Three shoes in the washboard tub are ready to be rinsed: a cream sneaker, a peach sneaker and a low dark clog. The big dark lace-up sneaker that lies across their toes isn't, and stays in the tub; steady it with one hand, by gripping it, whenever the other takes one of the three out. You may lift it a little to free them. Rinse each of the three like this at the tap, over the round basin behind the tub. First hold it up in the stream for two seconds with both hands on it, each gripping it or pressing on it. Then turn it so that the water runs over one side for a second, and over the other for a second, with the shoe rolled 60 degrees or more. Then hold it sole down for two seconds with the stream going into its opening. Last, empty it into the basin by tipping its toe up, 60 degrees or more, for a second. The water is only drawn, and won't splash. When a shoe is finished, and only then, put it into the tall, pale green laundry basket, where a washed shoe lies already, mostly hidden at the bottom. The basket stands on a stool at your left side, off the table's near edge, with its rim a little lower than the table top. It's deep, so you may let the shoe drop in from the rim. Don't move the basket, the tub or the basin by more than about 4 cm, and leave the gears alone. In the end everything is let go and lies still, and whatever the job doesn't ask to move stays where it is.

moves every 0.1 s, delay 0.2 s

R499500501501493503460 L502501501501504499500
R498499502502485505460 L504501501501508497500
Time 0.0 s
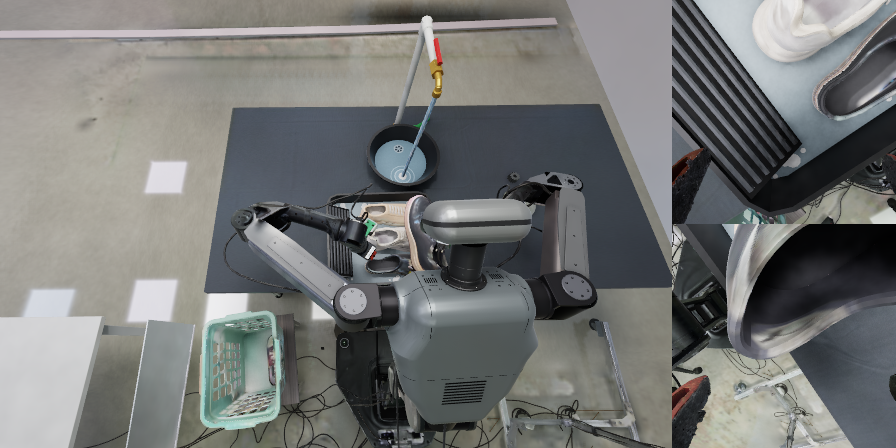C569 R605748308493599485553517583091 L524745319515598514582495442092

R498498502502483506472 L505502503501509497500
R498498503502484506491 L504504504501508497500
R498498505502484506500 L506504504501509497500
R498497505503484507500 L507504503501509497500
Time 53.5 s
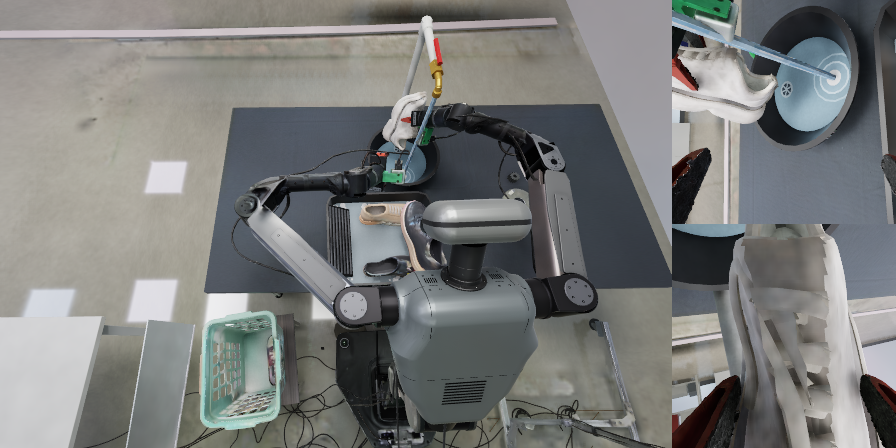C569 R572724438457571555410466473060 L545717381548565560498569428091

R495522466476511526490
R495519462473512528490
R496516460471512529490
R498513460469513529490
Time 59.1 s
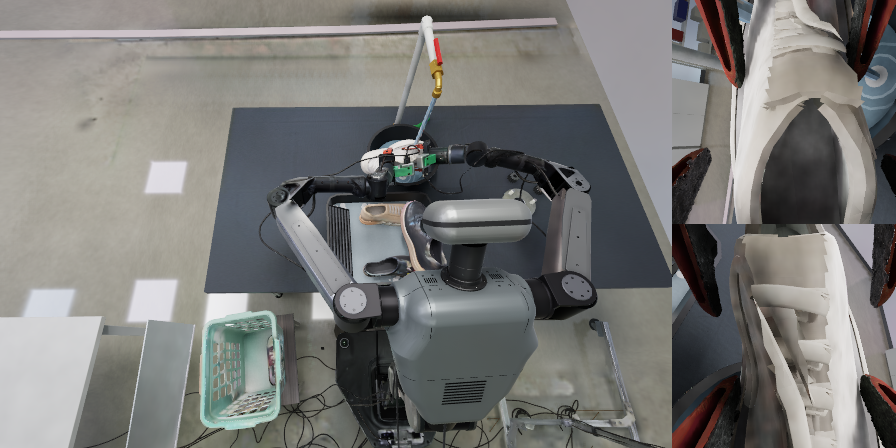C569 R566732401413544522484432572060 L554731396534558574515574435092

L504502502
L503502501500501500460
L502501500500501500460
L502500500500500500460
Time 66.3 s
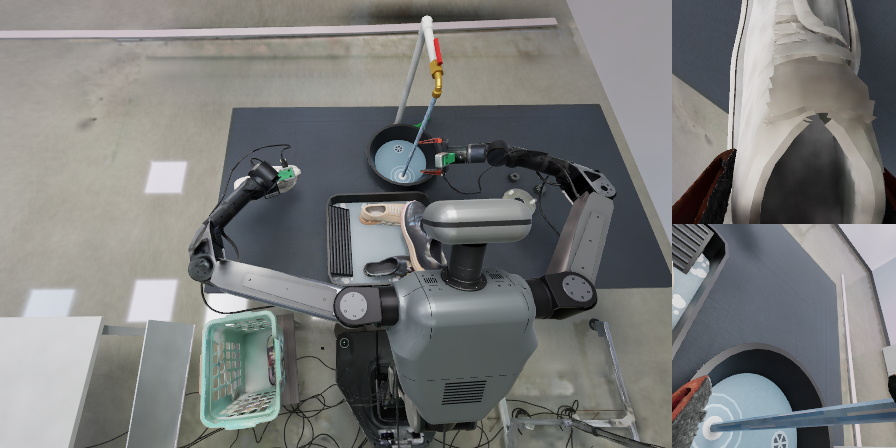C569 R579725397413544523485432572090 L438729370478590538535544417061

L457494415493489482490
L457496397494486478490
L463498397497485478490
L483500413501489478490
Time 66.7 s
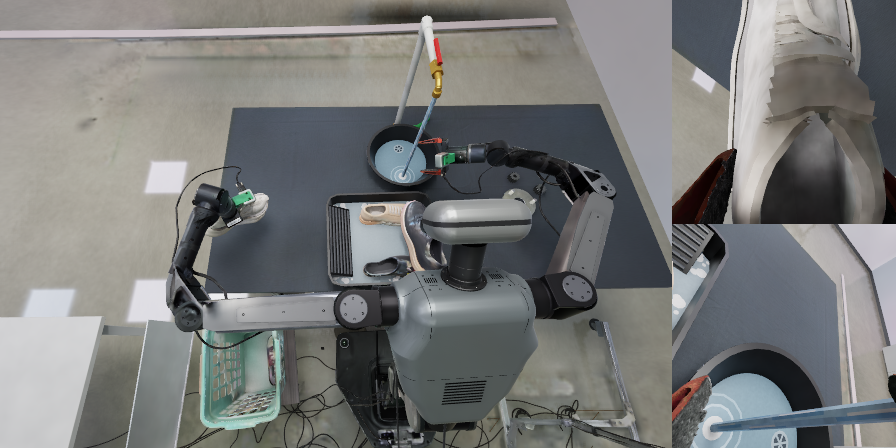C569 R579725397413544523485432572090 L415727338489597523554525419061

L496500434504492481490
L501501453505494485490
L502501471503497490490
L503500487501498495490
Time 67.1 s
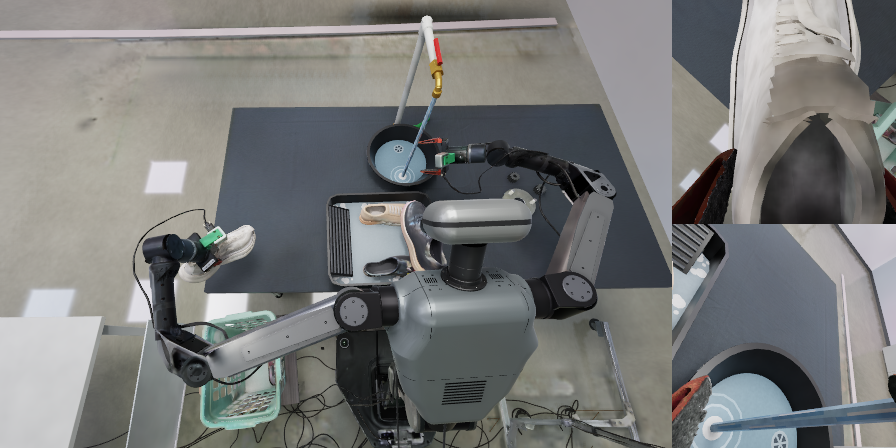C569 R579725397413544523485432572090 L409727307511597523567510426061

L504499498501500497490
L504499501
L504499501
L504499501
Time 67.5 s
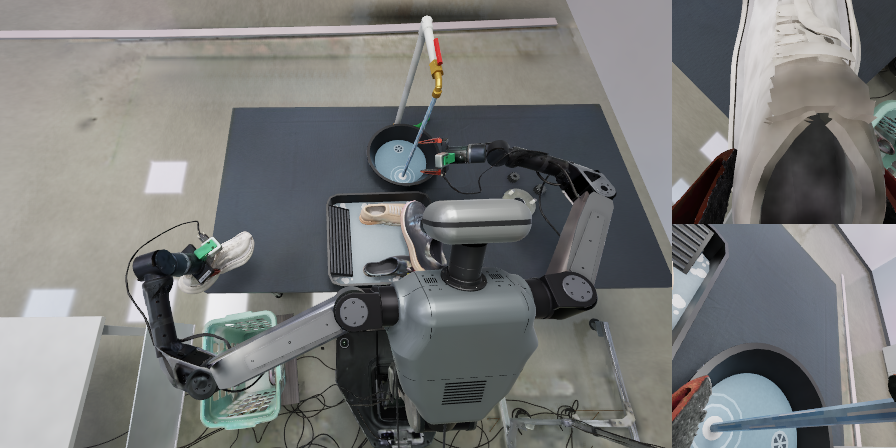C569 R579725397413544523485432572090 L408727302515596525569508428061

L504499500
L503499500
L502500500
hold
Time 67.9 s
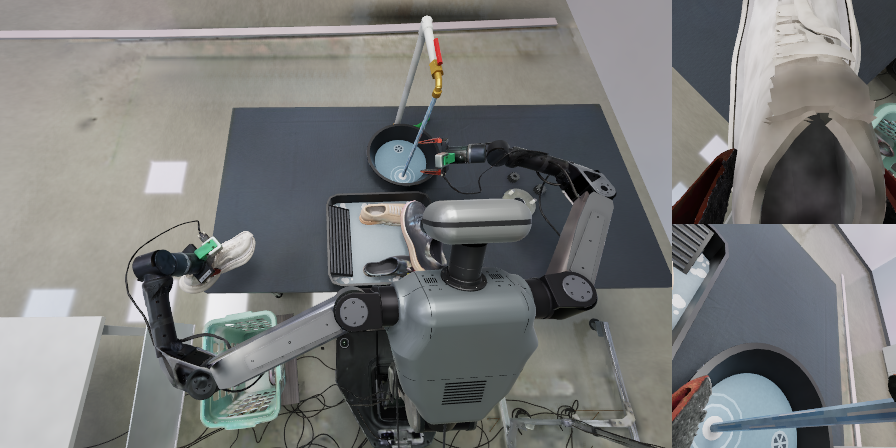C569 R579725397413544523485432572090 L409727302516595526569508428061

hold
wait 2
L495500494501497499490
L482503478504490498490
L466508453508480495490
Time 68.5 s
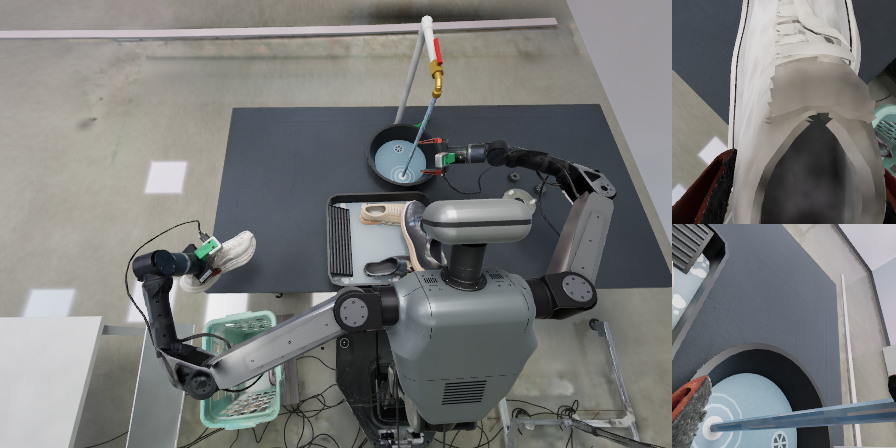C569 R579725397413544523485432572090 L409727302517595526569507428061

L456519423512470492490
L458534398515463489490
L473553380516459486490
L496572373517458484490
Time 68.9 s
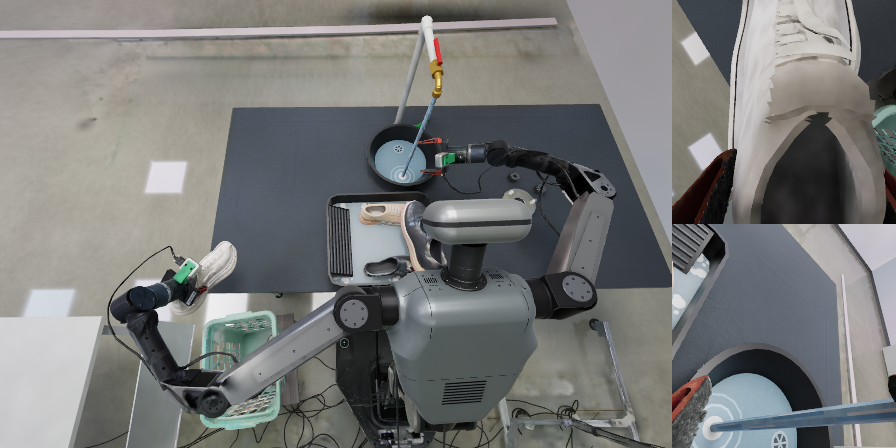C569 R579725397413544523485432572090 L396731283514590541586509450061

L523586379517459482490
L545592395516462481490
L558587418514468483490
L556570446512476487490
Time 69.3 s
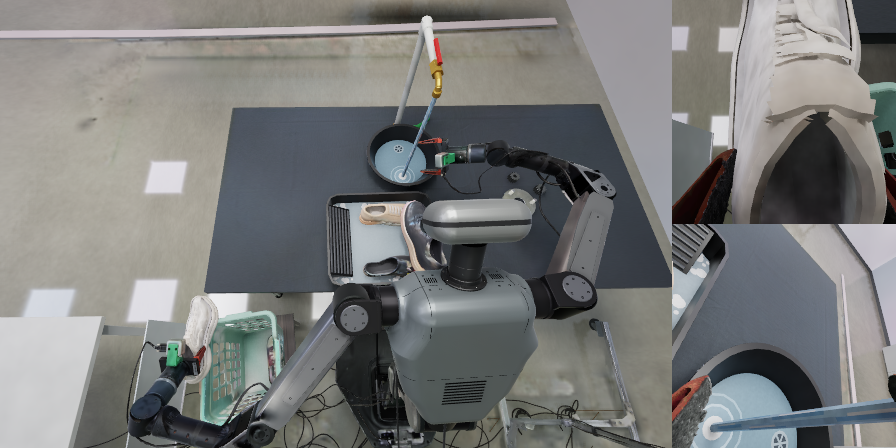C569 R579725397413544523485432572090 L396758237502577563600495503061

L541544471508486491490
L519517491504495496490
L503501502
L498495505
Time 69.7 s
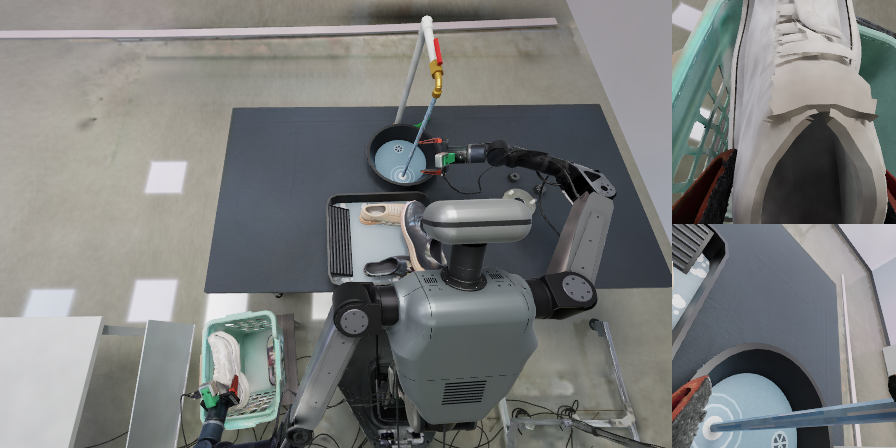C569 R579725397413544523485432572090 L414783217494569572593477530061

L498495504
L498495504
L499496504
L499496503
L499498501
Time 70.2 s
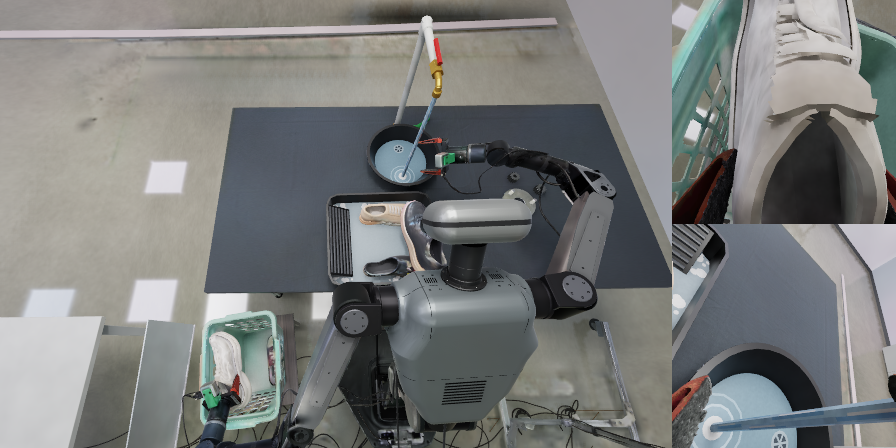C569 R579725397413544523485432572090 L414783217493569572593477530061

hold
hold
hold
L501500499500500500532
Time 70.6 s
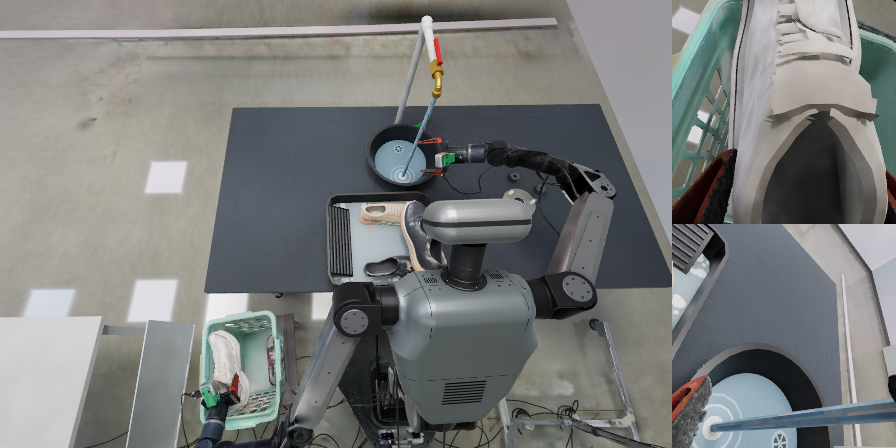C569 R579725397413544523485432572090 L414782218494568573593478529061

L501500499500500500532
L501500499500500500523
L501503497498499500505
L502504496
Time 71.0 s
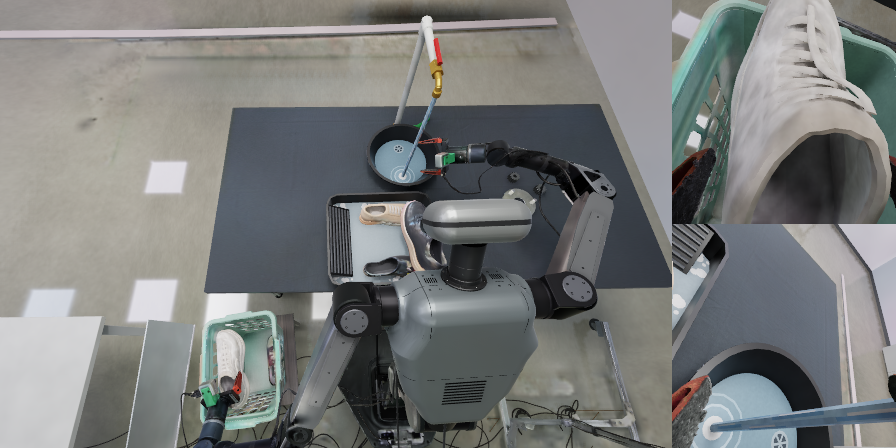C569 R579725397413544523485432572090 L413781219494567574593477528089

L502503497
L502503497
L501502498
hold
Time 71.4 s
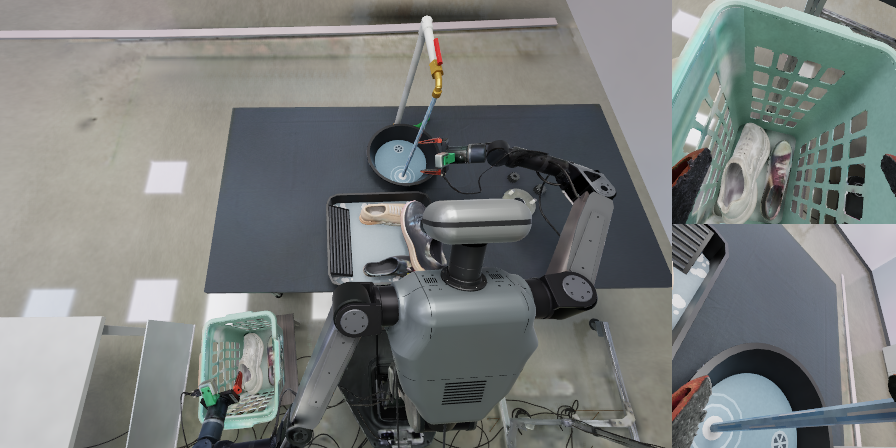C569 R579725397413544523485432572090 L413781219494568573593478528091

hold
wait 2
R498501493501497499500
R493503475502491495500
R488507450503483491500
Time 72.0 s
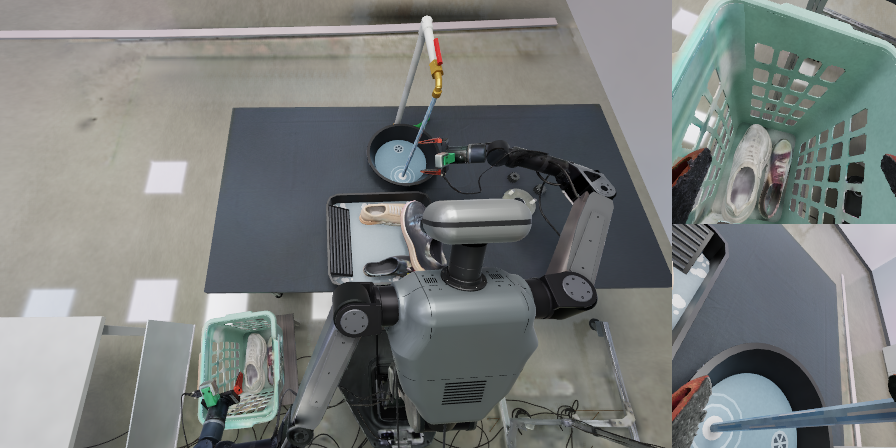C569 R579725397413544522484432572090 L414782218494568573593478529091

R488508428506475487500
R494511414508470485500
R503511408510467484500
R514512408511465483500
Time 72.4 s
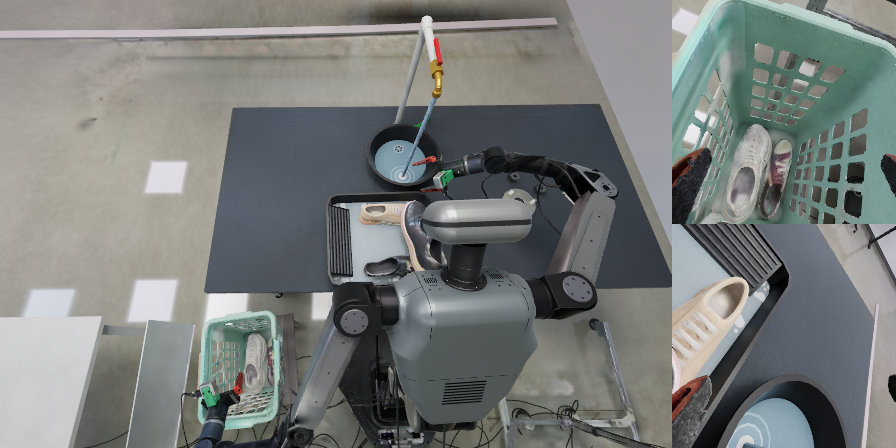C569 R576729374417556501456433559090 L414782218494568573593478529091

R523511414513466483500
R528510426513469486500
R529508441512472488500
R526506458509479491500
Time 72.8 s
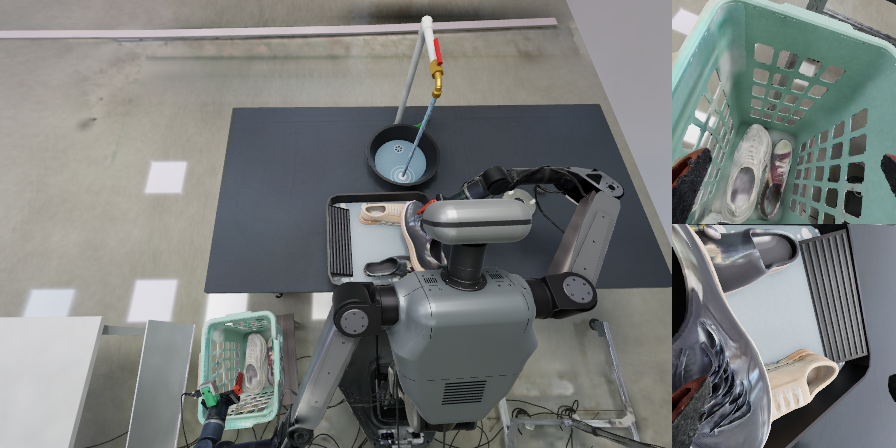C569 R583734338439576477421441518090 L414782218494568573593478529091

R516503476506487495500
R507501491503495498500
hold
hold
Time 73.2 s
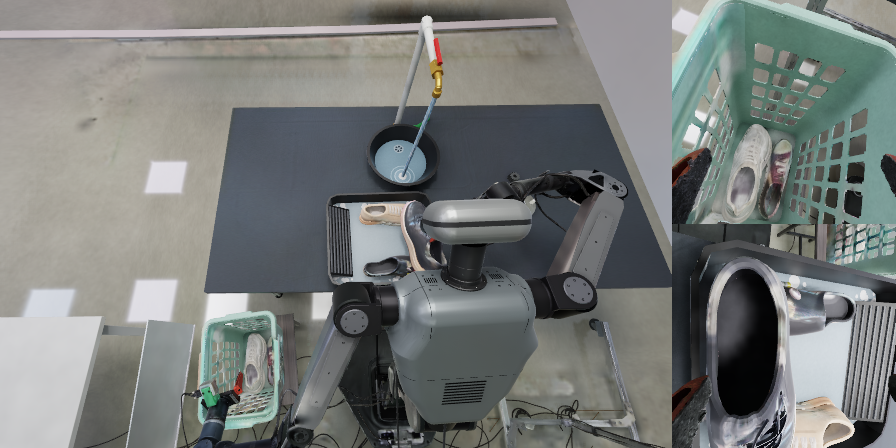C569 R592736323454584472414450490090 L414782218494568573593478529091

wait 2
L495493502499502501500
L481475509496507504500
L464451520491515508500
L450428539485524513500
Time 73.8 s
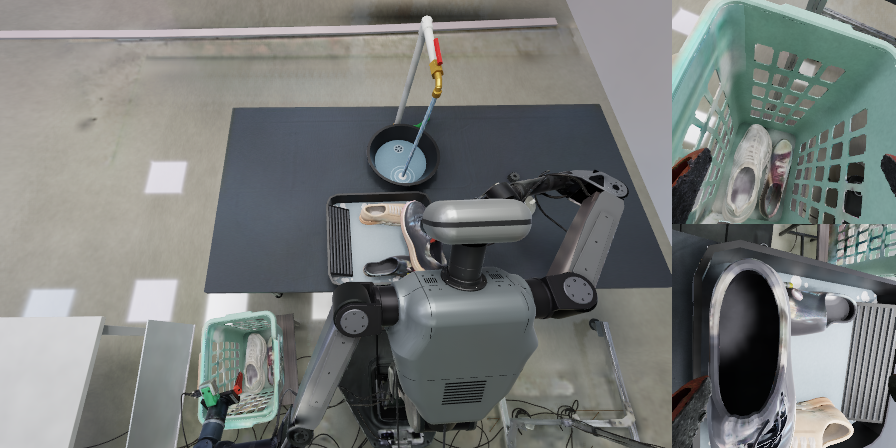C569 R592736323454584472414450489090 L413780218494569572594479528091

L448415561481531515500
L460414581478537515500
L479424599475542513500
L502442610473545511500
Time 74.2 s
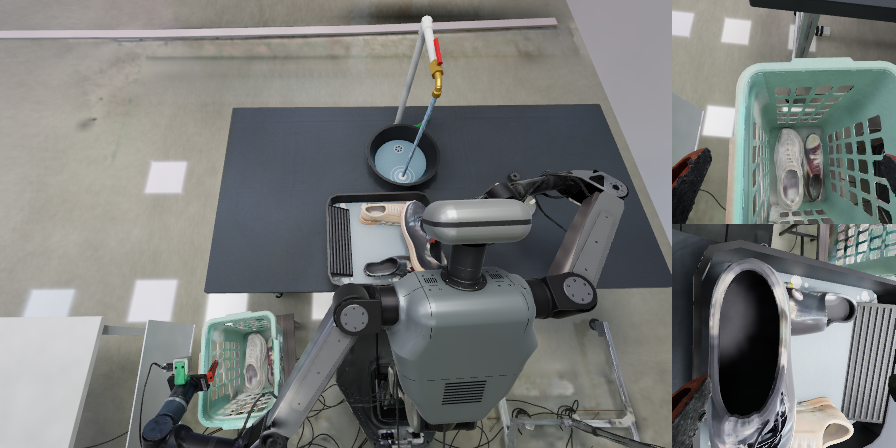C569 R592736323454585472414450489090 L397755234502581558600496501091

L527465611473547508500
L549488601474546505500
L563507583475543502500
L569518563478539499500
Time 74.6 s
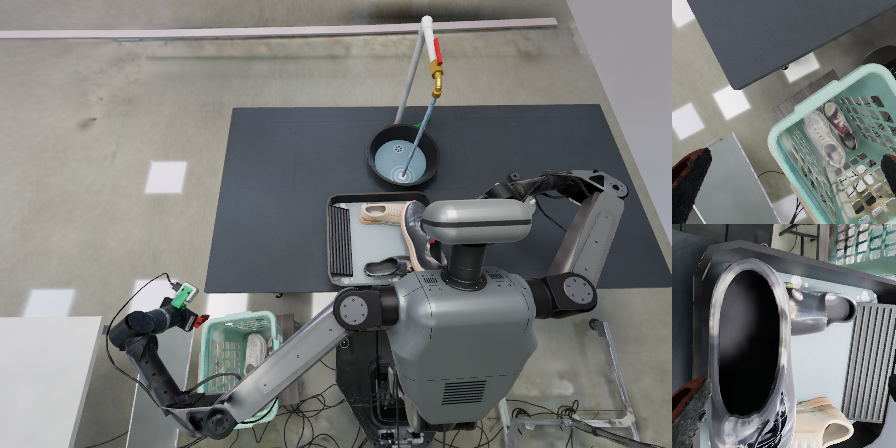C569 R592736323454585472414450489090 L400735274514596523585500447091

L565523541480533498500
L553522523484525497500
L534515511490516498500
L515507503495507499500
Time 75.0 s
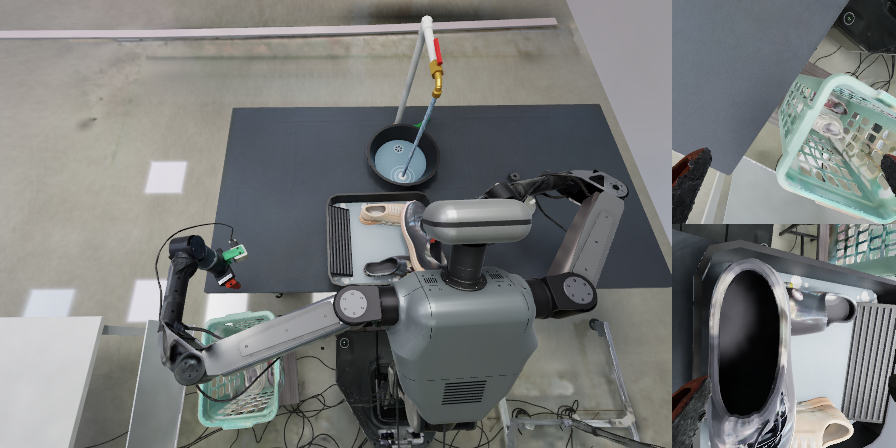C569 R592736323454585472414450489090 L424741296518598490552482416091

L504503499498502500500
L501501499
hold
hold
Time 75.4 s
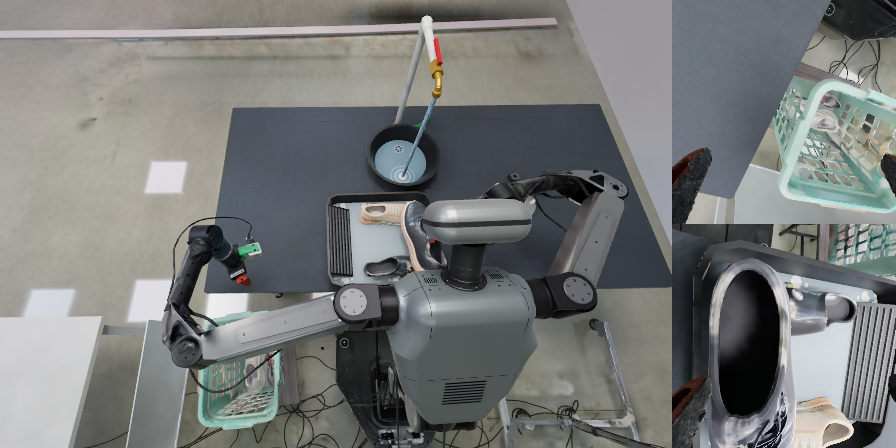C569 R592736323454585472414450489090 L430743298517597482543476413091

hold
L502502504
L507505519502502500500
L516511540505504501500
L528517561507506500500
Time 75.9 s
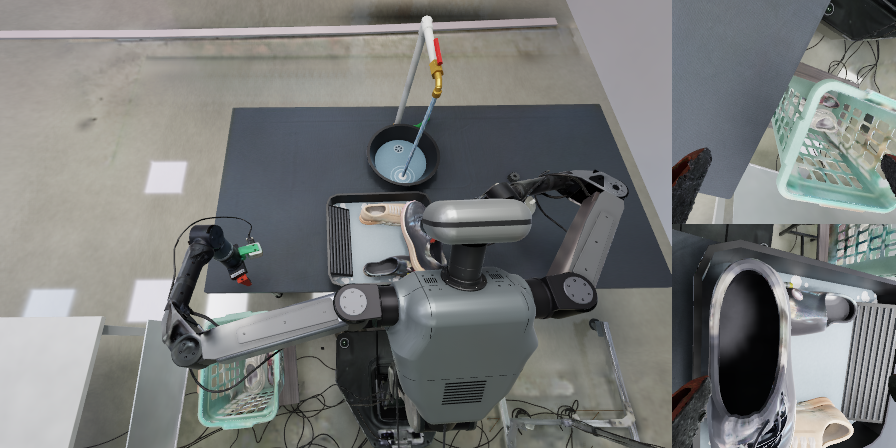C569 R592736323454585472414450489090 L430744299517597482544476413091

L545521576509509499500
L563525585510510497500
L582527587511512494500
L600527583511513491500
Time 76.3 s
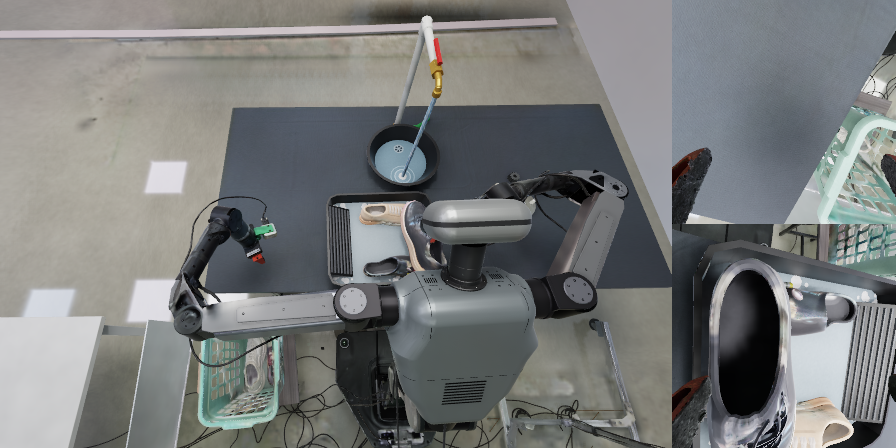C569 R592736323454585472414450489090 L441750323515599492540487409091

L616525573510514488500
L628521560509514485500
L634516544507513483500
L631511528505512483500
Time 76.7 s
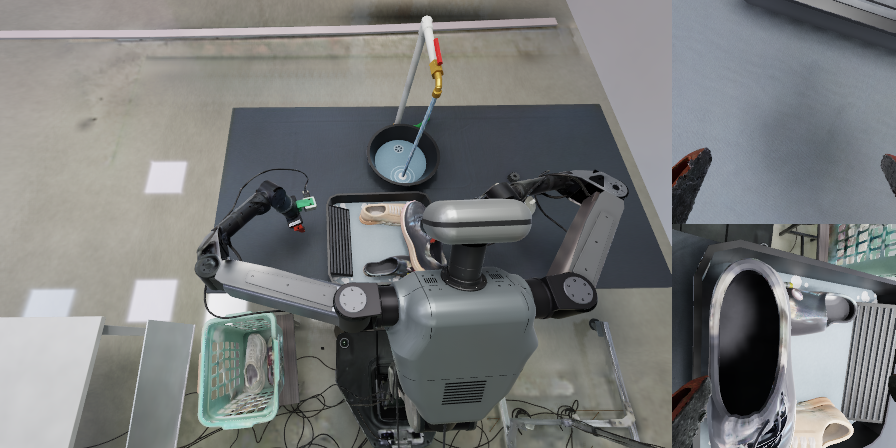C569 R592736323454585472414450489090 L477759354527596506529498404091

L621506514504512483500
L605501503502510485500
L581499497500508488500
L551499496500506492500
